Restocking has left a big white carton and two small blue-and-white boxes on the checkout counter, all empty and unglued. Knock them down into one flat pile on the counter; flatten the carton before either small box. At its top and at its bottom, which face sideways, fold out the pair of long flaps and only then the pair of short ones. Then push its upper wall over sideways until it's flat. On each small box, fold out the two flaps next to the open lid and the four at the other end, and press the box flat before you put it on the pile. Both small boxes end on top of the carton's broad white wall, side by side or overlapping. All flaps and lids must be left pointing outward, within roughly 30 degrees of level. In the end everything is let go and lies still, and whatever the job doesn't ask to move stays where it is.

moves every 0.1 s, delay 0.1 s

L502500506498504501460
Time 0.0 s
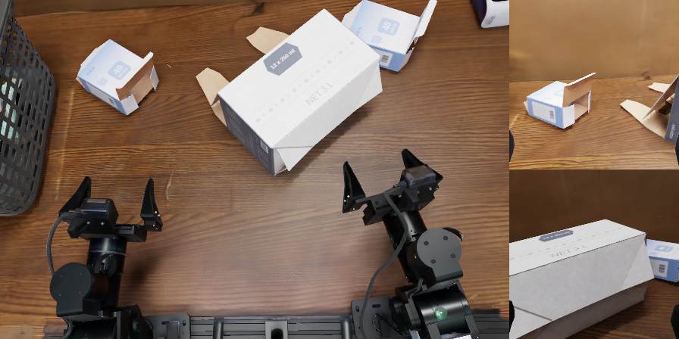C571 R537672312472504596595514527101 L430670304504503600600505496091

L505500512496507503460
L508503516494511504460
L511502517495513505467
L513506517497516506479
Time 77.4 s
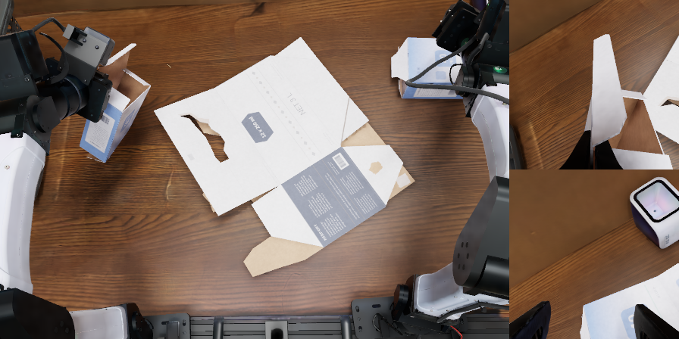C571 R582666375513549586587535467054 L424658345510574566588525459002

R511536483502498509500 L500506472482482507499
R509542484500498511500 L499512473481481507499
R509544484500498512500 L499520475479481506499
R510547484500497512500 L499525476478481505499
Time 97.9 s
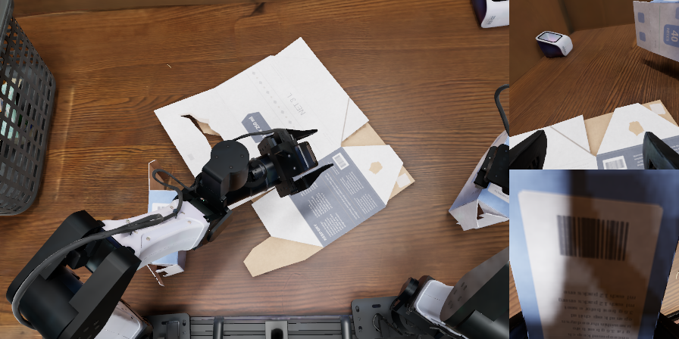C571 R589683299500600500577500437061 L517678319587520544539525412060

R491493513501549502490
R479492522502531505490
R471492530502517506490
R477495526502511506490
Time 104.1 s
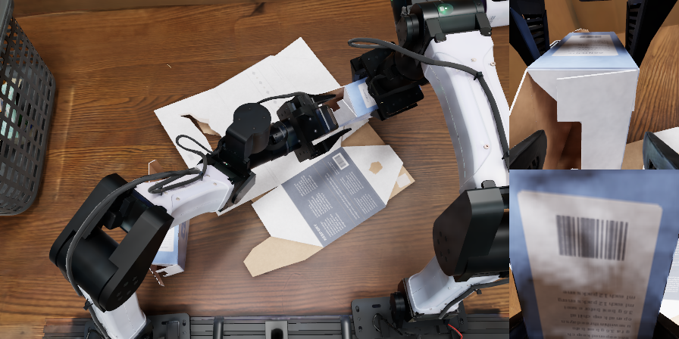C571 R535671340474596514540524411061 L526676335587517546540529413060

L502506498
L501507497500500502500
L499511495
L499511495
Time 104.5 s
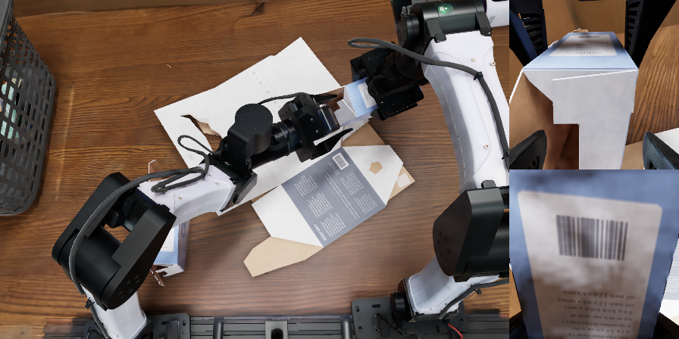C571 R535671340474596514540524411061 L526676335587516546540529413060

L499512495
L500512494
L500512494499501503500
L500513494499501503500
L500513494499501503500
L500511495
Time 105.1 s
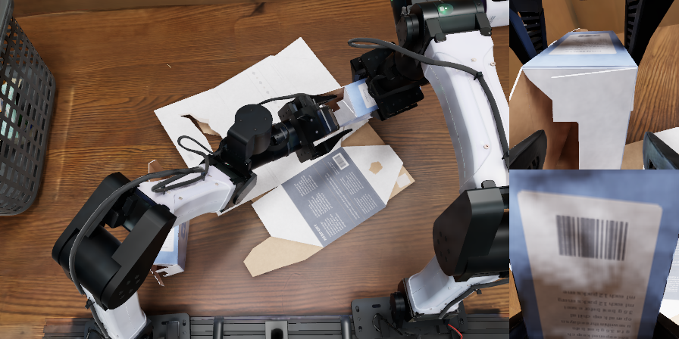C571 R535671340474596514540524411061 L526677334587517546540529413060

L500507497
L500503499
hold
hold
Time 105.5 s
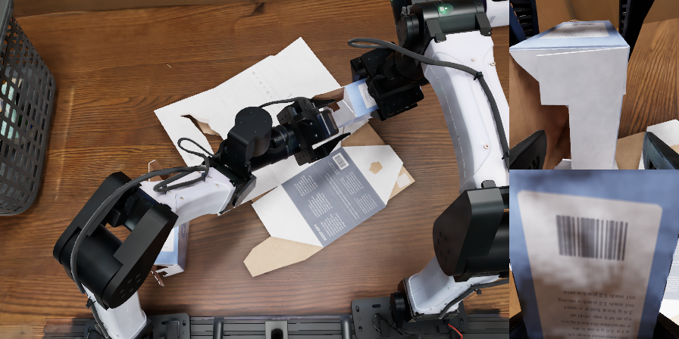C571 R535671340474596514540524411061 L526679334587518545539530413060

L504495492501499499500
L508489485502499498500
L507487480503499497500
L503484479503500497500
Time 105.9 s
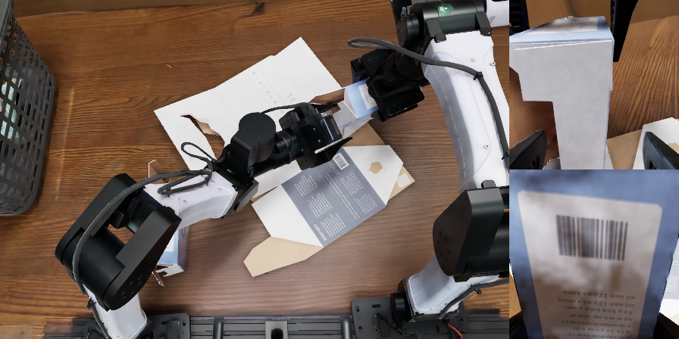C571 R535671339475596513540522411061 L526680332586519548541531414060

R499500502 L501484475502502497500
R499499502 L501485472501504496500
R498499502 L503485471501506496500
L502484475501506496500
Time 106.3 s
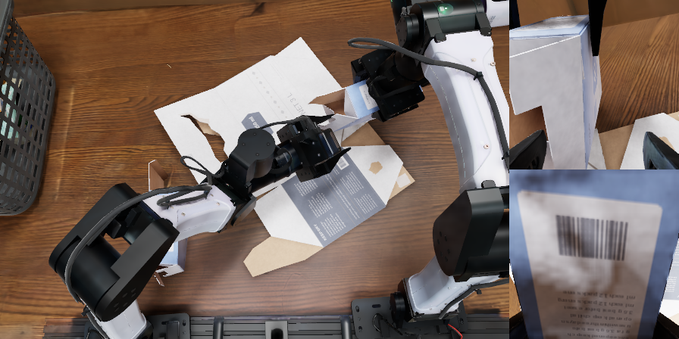C571 R535671339474596513540523411061 L526682325586519548540532414060

R500500498 L487479481501504496500
R501501496498500500490 L472475484501502496500
R502502494 L467474486502501496500
R502489494 L476459503503501495500
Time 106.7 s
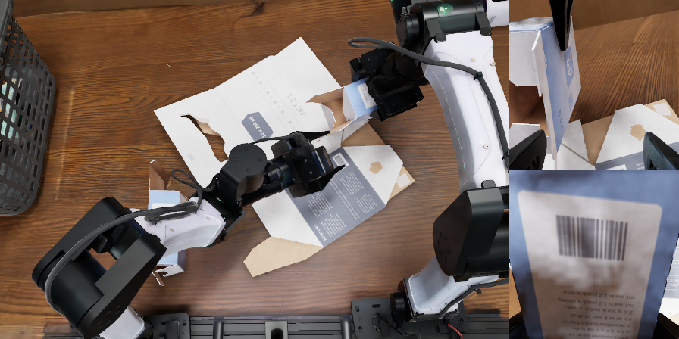C571 R534671339473595513540523411061 L518679319587519546539531413060

R502477494 L487446516504501495500
R502464498 L492438522505502494500
R502460504 L494428525508502493500
R502473506 L493431521508502493500
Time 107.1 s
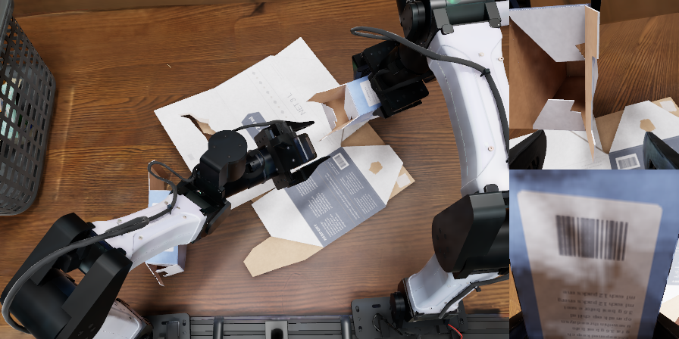C571 R534661338473596512540522411061 L515671325586521546540529413060

R502488508503500499490 L493438517508502494500
R502497506 L494445513507502495500
R503499503 L496454508487499485500
R503498503 L498460505468496474500
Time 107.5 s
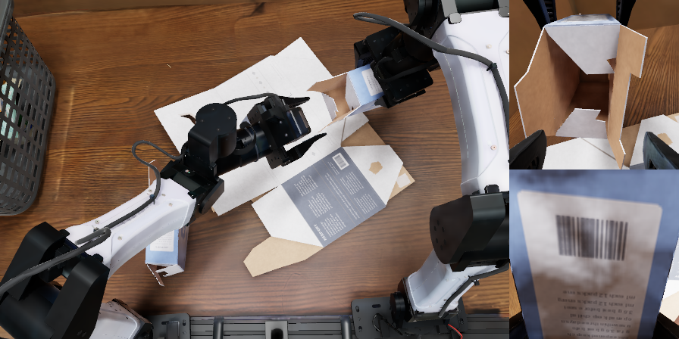C571 R534659339473595513540523411061 L513664329587520546540527412060

R503498503 L498466503450493466500
R503497502 L498467503441491462500
R503497502 L498467503437489460500
R503498502 L499468503434489459500
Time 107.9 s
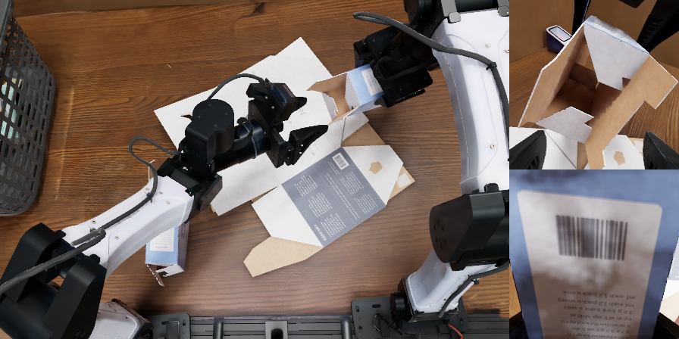C571 R534659339473595513540524411061 L513663328587519545549466419060

R503499501 L498468504433489458500
R503500500 L498468504433489458500
R502500500 L498474503452491469500
L498480504471494480500
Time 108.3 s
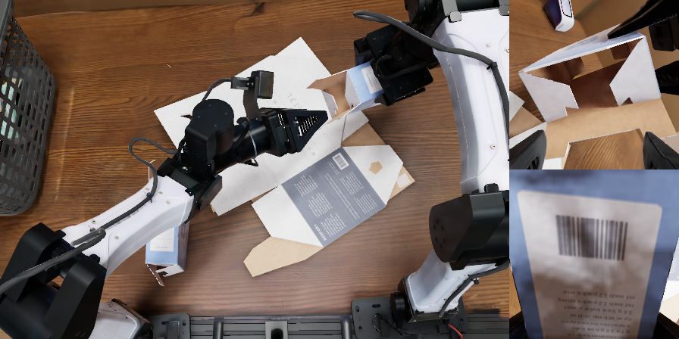C571 R534659340473595514540524411061 L513663328588519544536413467060

R502501500 L498484504486497489500
R502501499 L498487503494498493500
L498490503497499495500
L497493503498499497500
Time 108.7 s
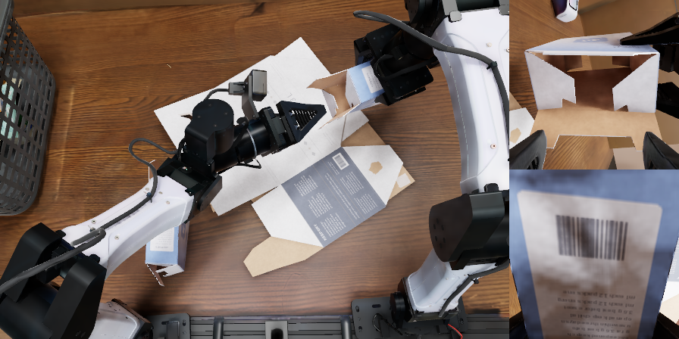C571 R534659340473595514540524412061 L513663328588519545531407479060

L497497503498499498500
L497500503
L497501503
L497501502
